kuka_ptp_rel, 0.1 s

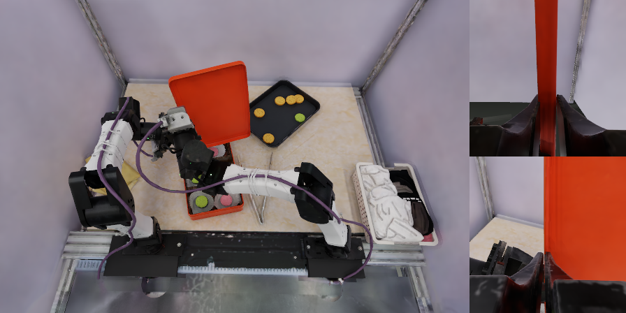R joints 74 121 100 38 56 -21, 306 199 335, 95 28 13, 27 -96 10, 2. L joints 9 86 68 -57 69 -109, 318 184 272, 23 -91 -36, 96 27 -7, 16. Camera -149 42 932, 48 0 -88, 2 -100 1

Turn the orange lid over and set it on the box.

R: GRIP(0.0)
L: PTP_REL {A1 -0.08, A2 -0.21, A3 -0.22, A4 0.44, A5 -0.07, A6 -0.45}
L: GRIP(0.0)
